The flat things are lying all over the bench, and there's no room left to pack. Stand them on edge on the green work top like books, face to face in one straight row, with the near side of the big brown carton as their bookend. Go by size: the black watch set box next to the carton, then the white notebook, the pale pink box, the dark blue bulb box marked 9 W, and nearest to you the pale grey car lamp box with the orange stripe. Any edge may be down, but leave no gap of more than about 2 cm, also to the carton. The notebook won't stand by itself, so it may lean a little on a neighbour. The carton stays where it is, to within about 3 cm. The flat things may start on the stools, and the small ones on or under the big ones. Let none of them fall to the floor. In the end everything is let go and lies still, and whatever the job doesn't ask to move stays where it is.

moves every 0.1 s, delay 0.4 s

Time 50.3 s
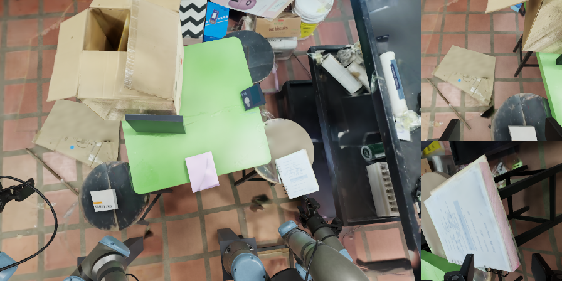C578 R619807240485570570489569429063 L368706260495588547599500511087

R506507505515486498500
R506507504515486498500
R506506504514487497500
R502506507509491498500
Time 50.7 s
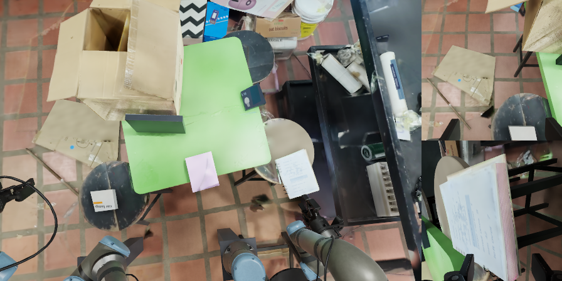C578 R621810241475557578504582442063 L368706260495588547599500511087

R498506510504496499500
R494507512
R494507513
R493507512
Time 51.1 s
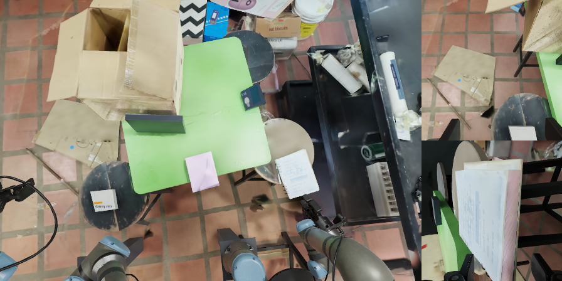C578 R623812243463543582515590459063 L368706260495588547599500511087

R493507513
R493507513
R493507513
R494507513
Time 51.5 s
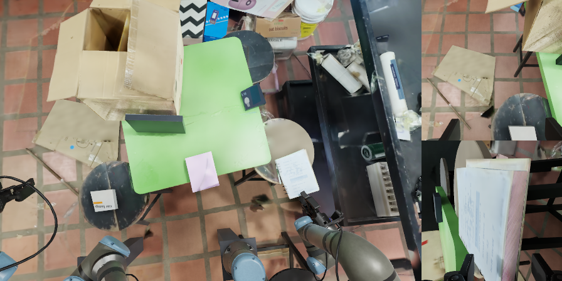C578 R622814247461542582516591461063 L368706260495588547599500511087

R494507513
R496502509500500500489
R498496504500500500489
R500490500500500500486
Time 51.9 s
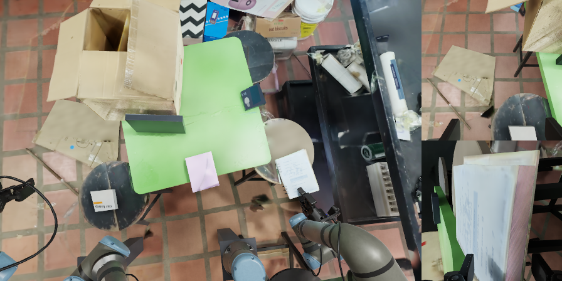C578 R620817251461542582516591461063 L368706260495588547599500511087

R500487500
R500485500501500500494
R501484500
R501483500500500499493
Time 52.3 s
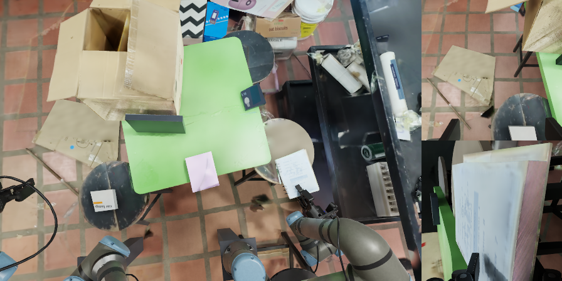C578 R619817254461542582516591461052 L368706260495588547599500511087

R501483500
R500484501500500499493
R499485502
R499484503500499500493
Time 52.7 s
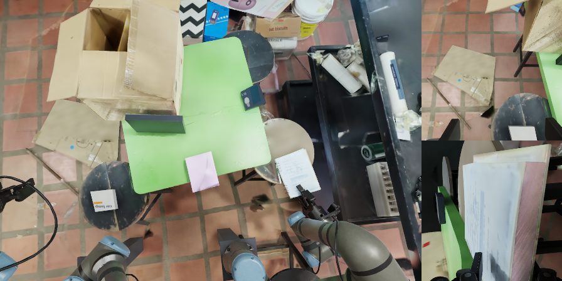C578 R619812254461541582515591462045 L368706260495588547599500511087

R499484504
R499484504500500500493
R499485505
R498484505501500500493
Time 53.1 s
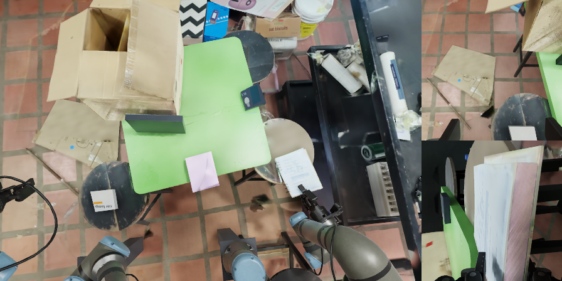C578 R619806254462542582516591461038 L368706260495588547599500511087

R498484506
R498490504500500500469
R499495502500500500472
R500499500500500500473
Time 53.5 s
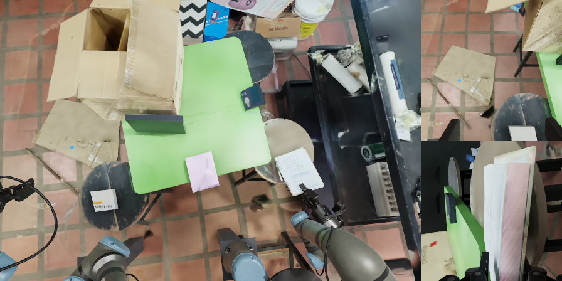C578 R618801255461542582516591461031 L368706260495588547599500511087

R500500500500499499480
R501500500500500499480
R501500501500500499480
hold
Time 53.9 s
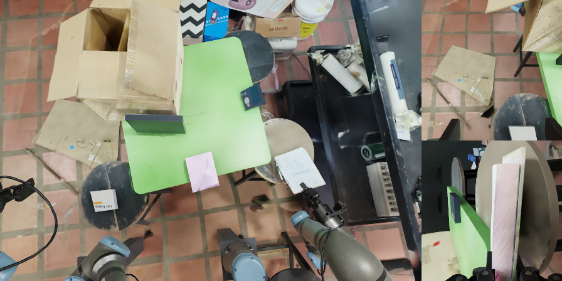C578 R618798257461541582516591461020 L368706260495588547599500511087

hold
hold
hold
R500496500
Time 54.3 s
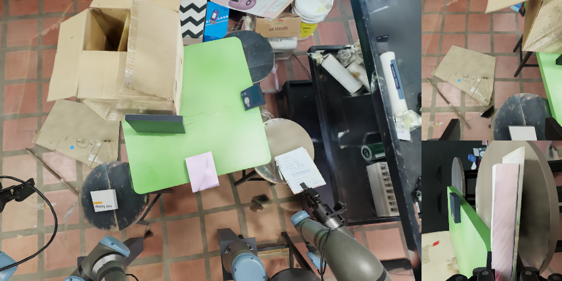C578 R618798257462542582516591462020 L368706260495588547599500511087

R500492500
R500488500
R500487500
R500491500
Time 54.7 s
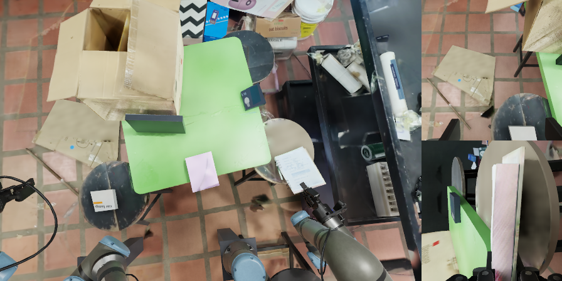C578 R618798257461542582516591462020 L368706260495588547599500511087

R500496500
hold
hold
R500494499
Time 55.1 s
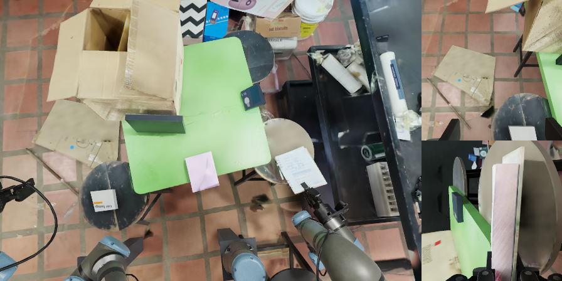C578 R618794257461542582516591461020 L368706260495588547599500511087

R501488499
R502483498
R503483498
R503483498
R503483498
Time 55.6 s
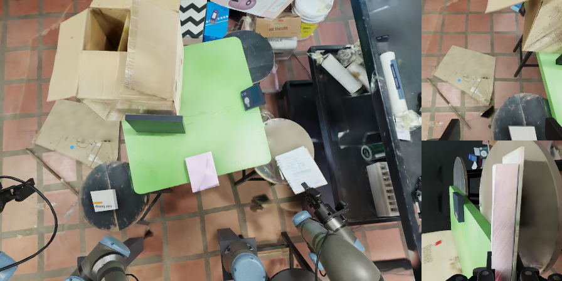C578 R618794257461542582516591461020 L368706260495588547599500511087

R502488499
R501493499
R500498500
hold
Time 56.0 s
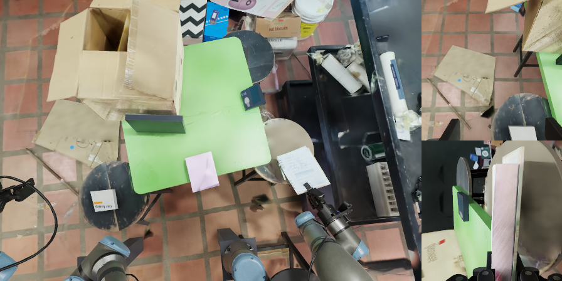C578 R618788256461542582516591461020 L368706260495588547599500511087

R499498502500499500490
R494497509499496500490
R486495520498492500490
R477492531497488499490
R467489540495485498490
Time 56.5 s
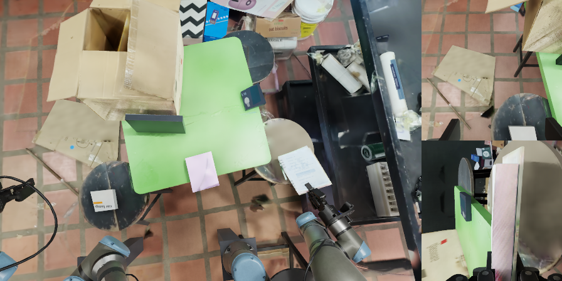C578 R619786256461542582516591461020 L368706260495588547599500511087

R455485545494481498490
R443482548493478497490
R432477548494475497490
R420473545493473495490
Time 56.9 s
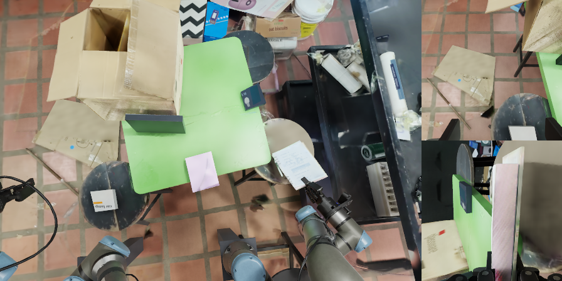C578 R613784263453544576520590460020 L368706260495588547599500511087

R409468538493471495490
R400464528493469494490
R395461516493468493490
R392458502494468492490
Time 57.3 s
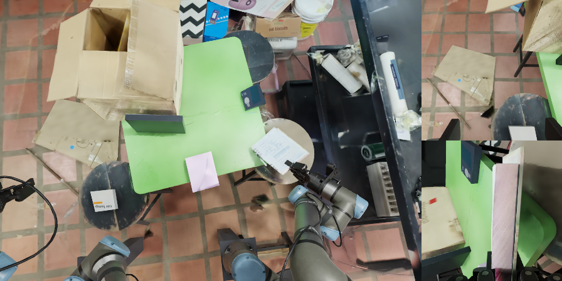C578 R596779279438551559532586460020 L368706260495588547599500511087

R392455487495468492490
R397454473495468492490
R405453461496468492490
R416454452497469492490
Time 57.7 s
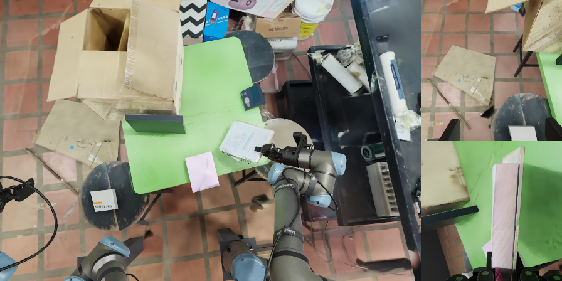C578 R557765291424561523554578470020 L368706260495588547599500511087

R428456446498471492490
R441459444499474492490
R453463445499477493490
R465468449500480495490
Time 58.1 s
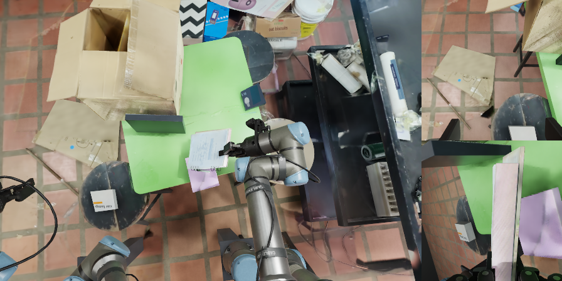C578 R520749282429569488570571490020 L368706260495588547599500511087

R475474457500483496490
R484481467500487497490
R491488480500492498490
R496494491500497499490
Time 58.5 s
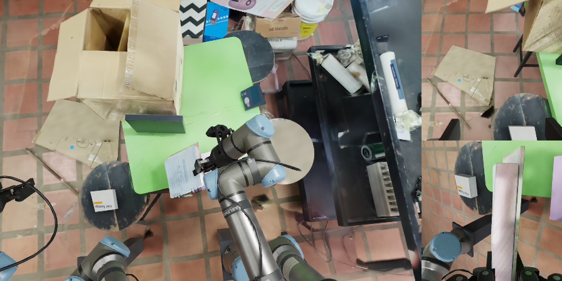C578 R498735263443575465576564513020 L368706260495588547599500511087

R499497498
hold
hold
hold
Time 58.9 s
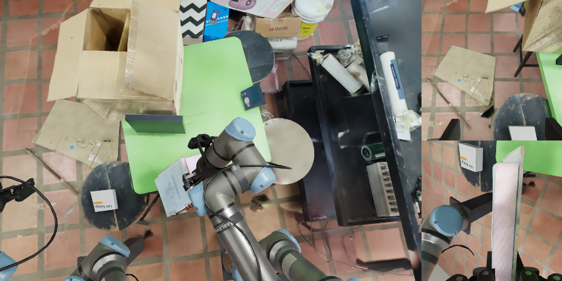C578 R492729252452576457576561524020 L368706260495588547599500511087

hold
R499502503502498500490
R496510513507491498490
R491521527514482496490
R484531542520472494490
R477537554524465493490
R470540563527460492490
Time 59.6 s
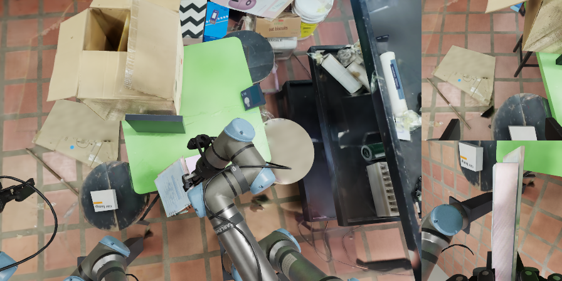C578 R492729253453577457575560526020 L368706260495588547599500511087

R464540568527458491490
R459538568525457490490
R456534563522459490490
R457528554519464490490
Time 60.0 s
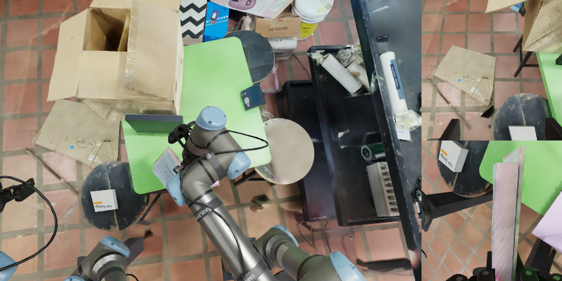C578 R487739268474590465564543564020 L368706260495588547599500511087

R464521541515473492490
R476513526509483495490
R489507511504493498490
R497502503
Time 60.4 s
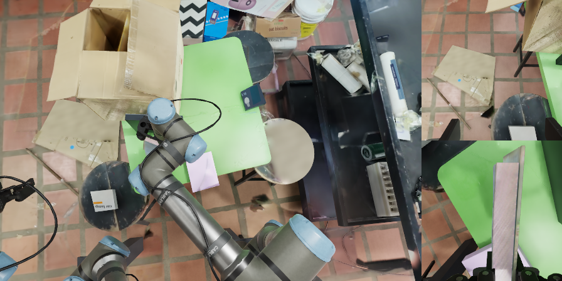C578 R473752292499599488524512596020 L368706260495588547599500511087

hold
hold
hold
R500504503
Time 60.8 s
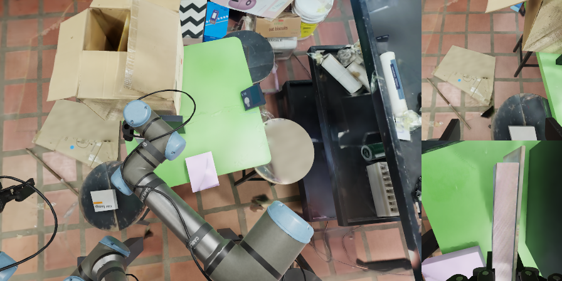C578 R465757301506600499504501600020 L368706260495588547599500511087

R499508506
R499509507500499499490
R500508505
R500507504
R500508504
R500508504
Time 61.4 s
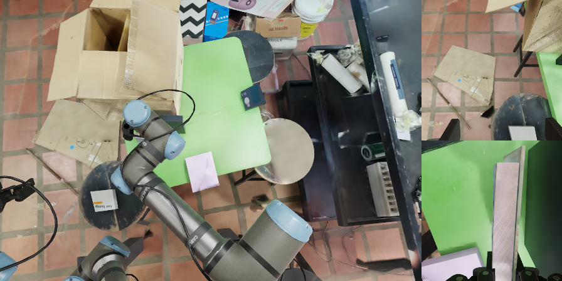C578 R465758302507600499504500600020 L368706260495588547599500511087

R501508503
R501507502
R501507502
R501506502
